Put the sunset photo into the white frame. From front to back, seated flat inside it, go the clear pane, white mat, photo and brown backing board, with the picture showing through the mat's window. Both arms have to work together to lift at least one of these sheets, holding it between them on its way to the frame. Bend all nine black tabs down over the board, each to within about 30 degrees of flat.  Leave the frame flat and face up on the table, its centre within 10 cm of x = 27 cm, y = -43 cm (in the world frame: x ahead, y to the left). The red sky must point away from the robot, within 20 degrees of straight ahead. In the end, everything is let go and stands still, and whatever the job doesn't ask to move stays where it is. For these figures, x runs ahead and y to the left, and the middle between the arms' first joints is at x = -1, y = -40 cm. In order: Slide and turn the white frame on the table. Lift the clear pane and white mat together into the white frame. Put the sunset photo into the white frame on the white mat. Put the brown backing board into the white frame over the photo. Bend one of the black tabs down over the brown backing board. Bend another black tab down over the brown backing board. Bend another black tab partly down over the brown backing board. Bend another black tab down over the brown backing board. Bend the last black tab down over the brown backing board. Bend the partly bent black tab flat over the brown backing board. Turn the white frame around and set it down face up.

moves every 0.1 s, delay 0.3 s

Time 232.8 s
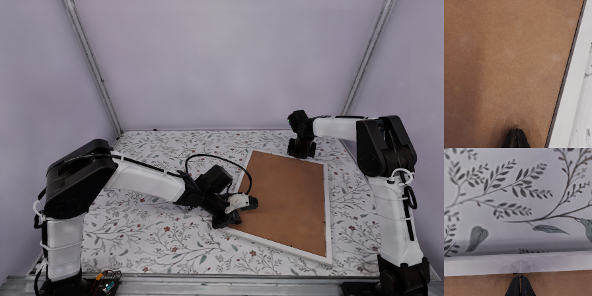C539 R581655423518589541592500460000 L510657345562578500499500400000

R502501508 L490513495497500506500
R503504506 L490513495497500506500
R502505504 L490513495497500506500
R501506502 L490513495497500506500
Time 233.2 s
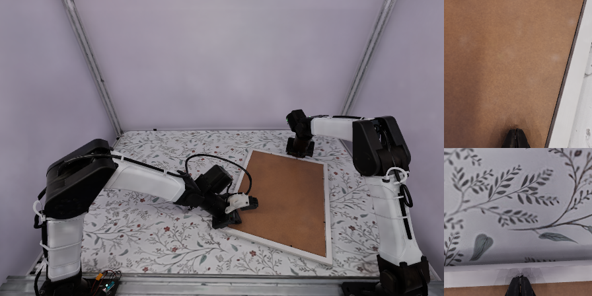C539 R580655425518589541592500460000 L510657345562578500499500400000

R501505502 L490513495497500506500
R501505502 L490513495497500506500
R502505501 L490513495497500506500
R501505501 L490513495497500506500
R501505501 L490513495497500506500
R501504500 L490513495497500506500
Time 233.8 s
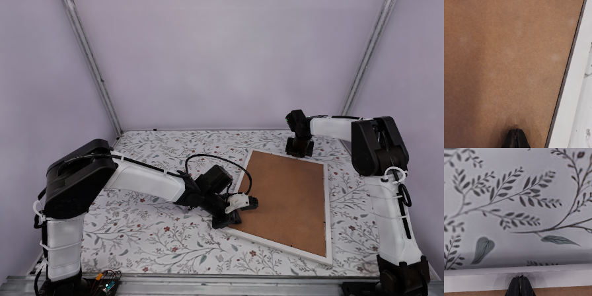C539 R580656426518589542592500460000 L510657345562578500499500400000

R501504500 L490513495497500506500
R501503498 L490513495497500506500
R500502498 L490513495497500506500
R500502498 L490513495497500506500
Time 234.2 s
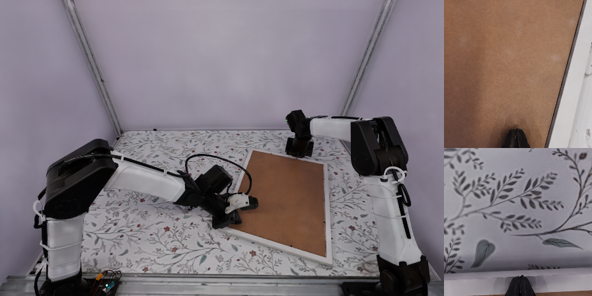C539 R580656426517589542592501460000 L510657345562578500499500400000

R500502498 L490512495497500506500
R500502498 L490513495497500506500
R500502498 L489513495497500506500
R500502498 L489513495497500506500
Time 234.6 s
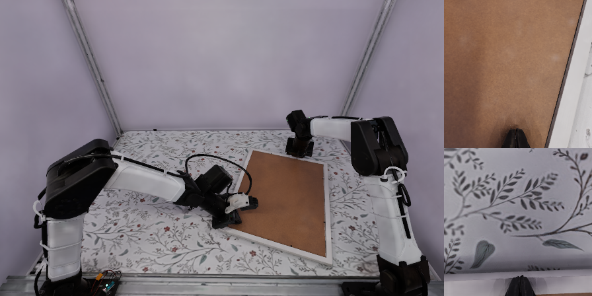C539 R580657427517589542592501461000 L510657345562578500499500400000

R500502498 L490513495497500506500
R500502498 L490513495497500506500
R500502498 L490513495497500506500
R501504497 L489513495497500506500
R501506497 L490513495497500506500
R501508496 L490513495497500506500
R501509495 L490513495497500506500
R501510492 L490513495497500506500
R501511490 L490513495497500506500
R500513487 L490513495497500506500
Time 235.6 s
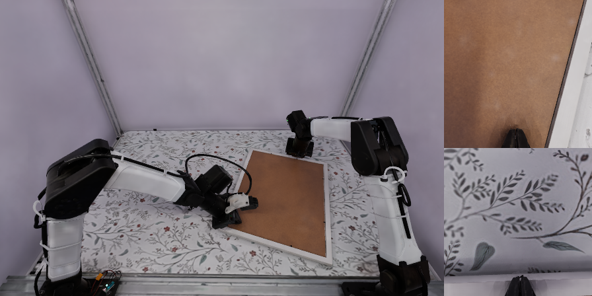C539 R581657427517589543592502461000 L510657345562578500499500400000

R501515485497500500500 L490513495497500506500
R500517482496500499500 L489513495497500506500
R499518480496500499500 L490513495497500506500
R499520477494500499500 L490513495497500506500
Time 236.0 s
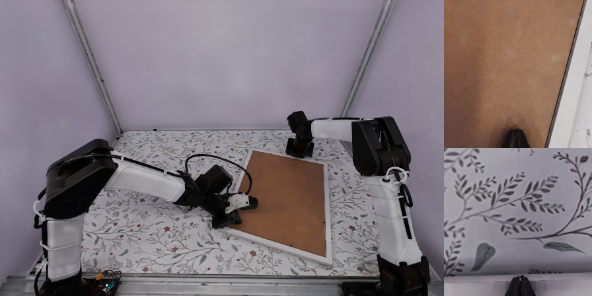C539 R581657427516587546592504461000 L510657345562578500499500400000

R498521475493500499500 L490513495497500506500
R498522472491500498500 L490513495497500506500
R498523470490500498500 L490513495497500506500
R497523468488500498500 L490512495497500506500
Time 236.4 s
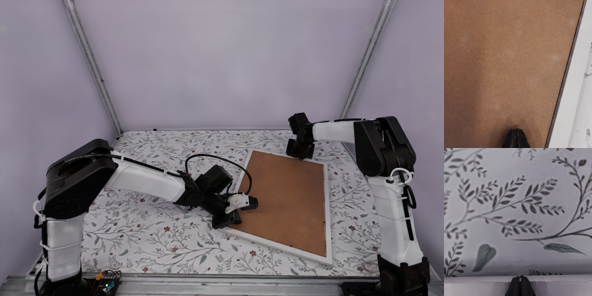C539 R581657427516585550592506461000 L510657345562578500499500400000

R496523466487500498500 L490513495497500506500
R496523464486500498500 L490513495497500506500
R495523462486500498500 L490513495497500506500
R495523460486500498500 L490513495497500506500
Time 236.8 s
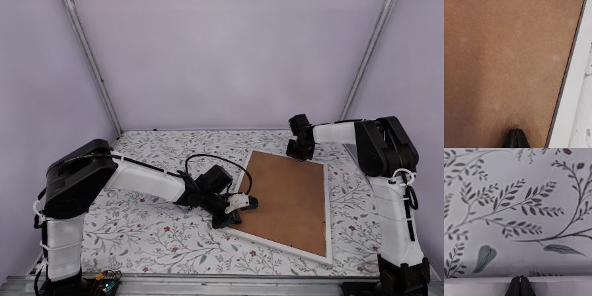C539 R581657427516583553592507461000 L510657345562578500499500400000

R494523459485500499500 L489513496497500506500
R494522458484499499500 L489513495497500506500
R494519460484499499500 L490513495497500506500
R493513462485499499500 L490513495497500506500
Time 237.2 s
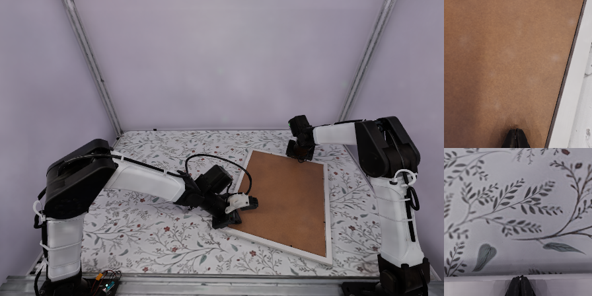C539 R580657426517582555592508460000 L510657345562578500499500400000

R492506464485499499500 L490513495498500506500
R492498466485499499500 L490513495498500506500
R492491468485499499500 L490513495497500506500
R493484473487499499500 L489513496497500506500
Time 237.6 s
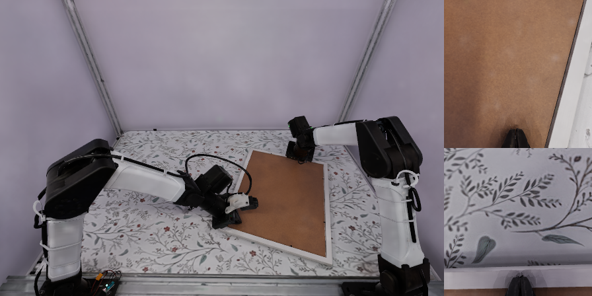C539 R580657425517583554591507460000 L510657345562578500499500400000

R496474484492500500500 L489513496498500506500
R491471496497501500500 L489513495498500506500
R483468505 L490513495498500506500
R470466518506501500500 L489513496497500506500
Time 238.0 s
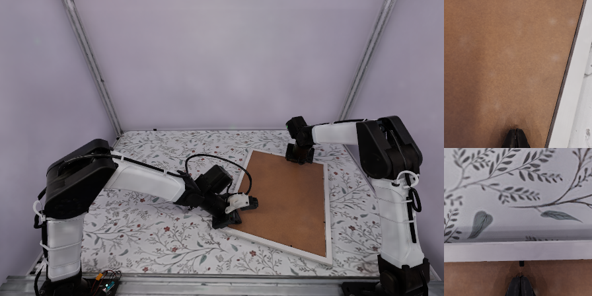C539 R579657417517589542592501462000 L510657345562578500499500400000

R460471524508501499500 L489513496497500506500
R461479523507501498500 L489513496498500506500
R465488522507503497500 L490513494498500506500
R471490521507504497500 L490513495498500506500
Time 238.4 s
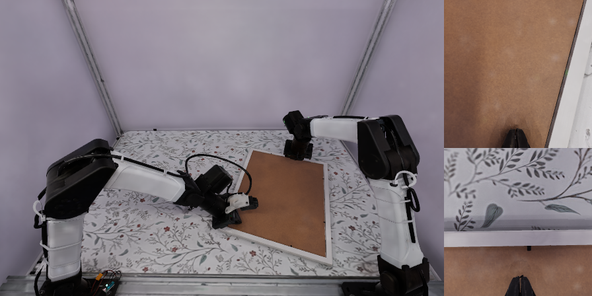C539 R574652419516590541593501463000 L510657345562578500499500400000

R475489522508504498500 L489513496497500506500
R478488520508504498500 L489513496497500506500
R483488517508504498500 L489513496498500506500
R486488515508504498500 L490513494498500506500
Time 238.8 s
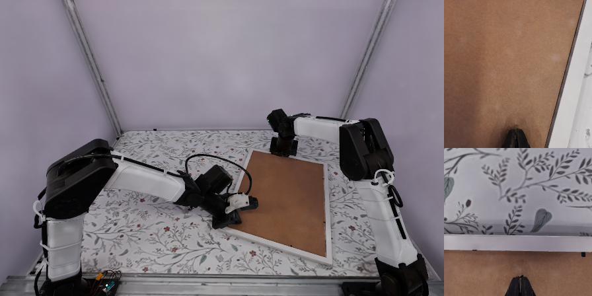C539 R561653425516589544594500465000 L510657345562578500499500400000

R489489513508504498500 L490513494497500506500
R491488512508504499500 L489513495497500506500
R491487512508503499500 L489513496498500506500
R491485514508503500500 L489513496498500506500
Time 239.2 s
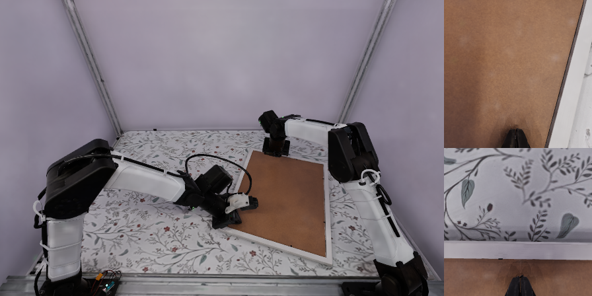C539 R556656427517588545594500465000 L510657345562578500499500400000

R492483515509503500500 L490513495498500506500
R493485513508503500500 L489513495498500506500
R495487510508503500500 L489513496497500506500
R495487510507503500500 L489513496497500506500
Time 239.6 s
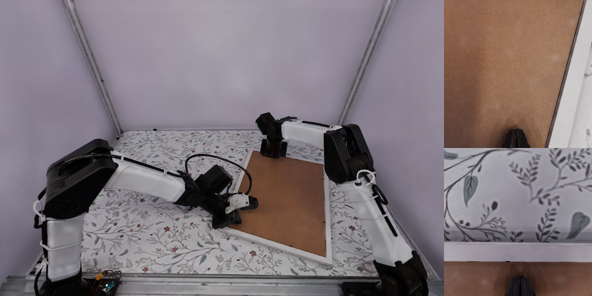C539 R554657428517587545594500465000 L510657345562578500499500400000

R495487510507503500500 L489513496498500506500
R496487510507503500500 L490513495498500506500
R496487510507503500500 L490513495497500506500
R496487510507503500500 L489513495497500506500
R496487510507503500500 L489513496498500506500
R495487509507502500500 L490513495498500506500
R496488508506501500500 L490513495497500506500
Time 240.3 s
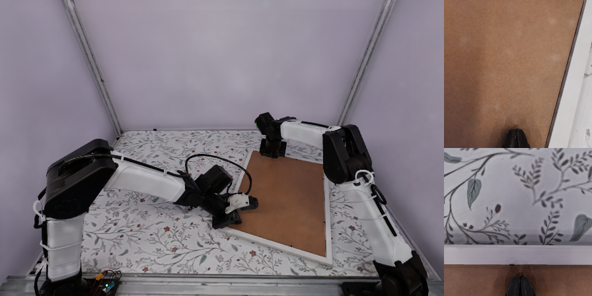C539 R554657429518587546593500464000 L510657345562578500499500400000

R498490506504501500500 L489513495497500506500
R500491504 L489513496498500506500
R500494503 L490513495498500506500
R501498500 L490513495497500506500
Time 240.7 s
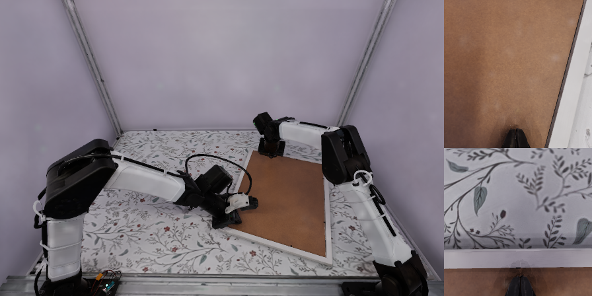C539 R553656430519585550593501463000 L510657345562578500499500400000

R501501498 L489513496497500506500
R501501498 L489513496498500506500
R501501498 L490513495498500506500
R501501498 L490513495497500506500
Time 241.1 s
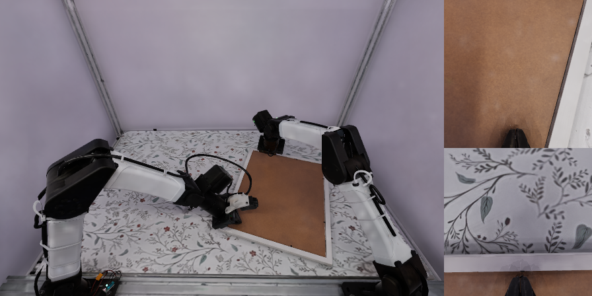C539 R553654431519584551593502462000 L510657345562578500499500400000

R501501498 L489513496497500506500
R501501498 L489513496498500506500
R501501498 L490513495498500506500
R501501498 L490513494497500506500
L489513496497500506500
L489513496498500506500
R502501503 L489513495498500506500
R504501508 L490513494497500506500
R503501508 L489513496497500506500
R503503510 L489513496498500506500
R505507508 L489513495498500506500
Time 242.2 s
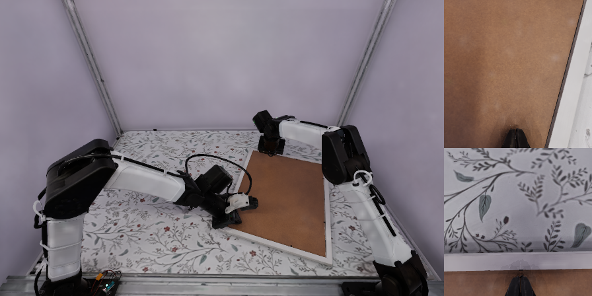C539 R553654431520584551593501462000 L510657345562578500499500400000

R505508508 L490513495497500506500
R504510507 L489513495498500506500
R503511506 L489513496498500506500
R501512503 L490513495497500506500
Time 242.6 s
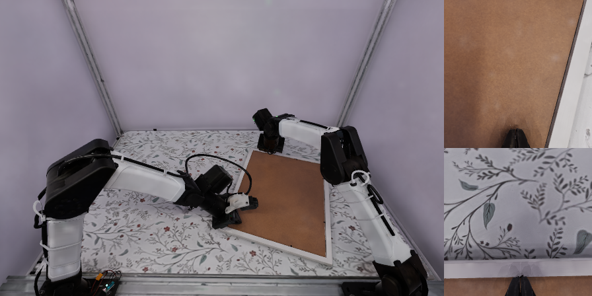C539 R553653434519583552592502462000 L510657345562578500499500400000

R500511502 L489513496497500506500
R500509503 L489513496498500506500
R500508503 L490513495498500506500
R500508503 L490513495498500506500
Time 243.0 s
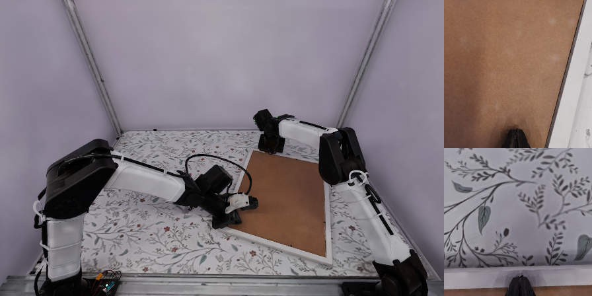C539 R554655434520584551592501461000 L510657345562578500499500400000

R500508503 L489513495497500506500
R500508503 L489513496497500506500
R500507502 L489513496497500506500
R500506501 L490513495498500506500
R499505500 L490513495498500506500
R499504498 L490513495497500506500
R499504497 L489513496497500506500
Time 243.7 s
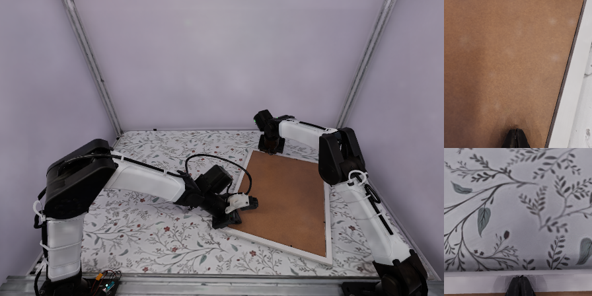C539 R554656436519584551593502462000 L510657345562578500499500400000

R499503497 L489513496498500506500
R500503497 L490513495498500506500
R500503498 L490513495497500506500
R501503498 L489513496497500506500
R501503498 L489513496498500506500
R501503498 L490513495498500506500
R500503498 L490513494498500506500
R500503498 L489513495497500506500
R501503498 L489513496497500506500
R501502498 L489513496498500506500
R501502498 L490513495498500506500
R501505497 L490512495498500506500
R501507497 L489513496498500506500
R501509496 L489513496497500506500
R502509495 L489513496497500506500
R502510491 L489513495497500506500
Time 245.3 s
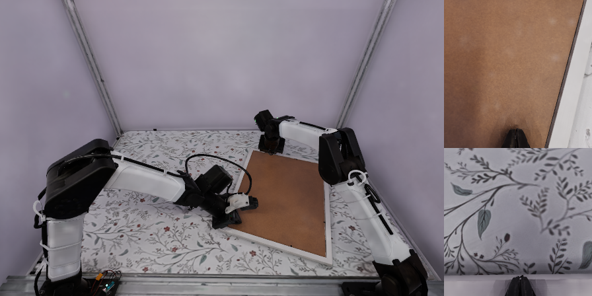C539 R554657437519583553593503462000 L510657345562578500499500400000

R502512490 L490513495498500506500
R502513487497500499500 L490513495498500506500
R500514485497500499500 L490513495498500506500
R500516482496500499500 L489513496497500506500
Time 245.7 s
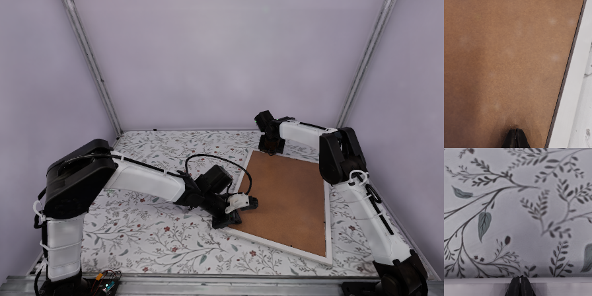C539 R554657437518582554593504462000 L510657345562578500499500400000

R500518479495500498500 L489513496497500506500
R499520477494500498500 L489513496498500506500
R498521473492500497500 L490513495498500506500
R497522471491500497500 L490513495497500506500
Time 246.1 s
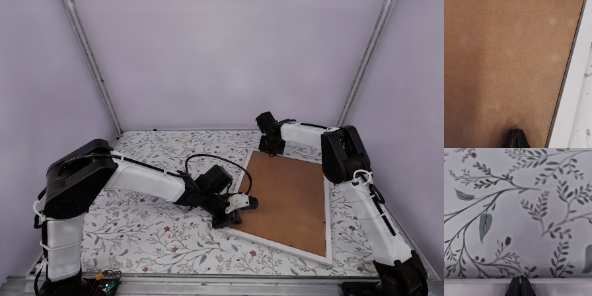C539 R554657437517580557592507462000 L510657345562578500499500400000

R496523469489500497500 L489512496498500506500
R496523467488499497500 L489513496498500506500
R495524465487499497500 L490513495497500506500
R495524463487498497500 L490513495498500506500
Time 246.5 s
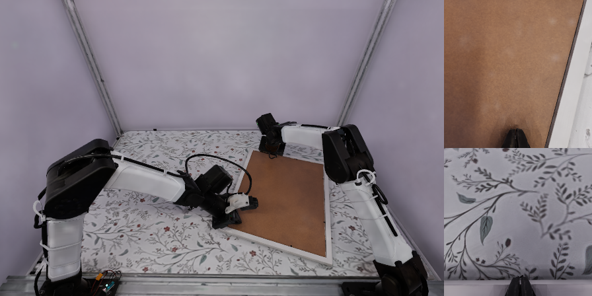C539 R555657437518578560592509462000 L510657345562578500499500400000

R494524462486498496500 L489513495497500506500
R494523463487498496500 L489513495498500506500
R494523464486498497500 L489513496498500506500
R493521463486498497500 L489513495497500506500
